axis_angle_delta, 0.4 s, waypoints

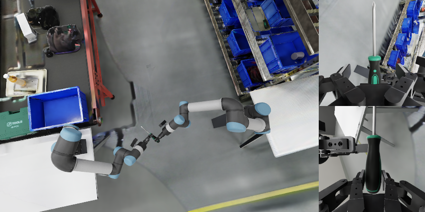R -72 69 259, -39 72 -58, 35 -47 -81, 29. L -45 127 265, 50 -58 -64, 41 -50 76, 85. Camera -89 52 1650, 21 -4 -98, -19 -98 0

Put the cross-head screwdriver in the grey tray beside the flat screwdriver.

right position: 0.2 -0.1 0.5; rotation: 0.88 -0.34 0.33 0.4; gripper: 0.0
left position: -0.3 0.1 0.8; rotation: -0.77 0.54 -0.33 0.8; gripper: 8.5
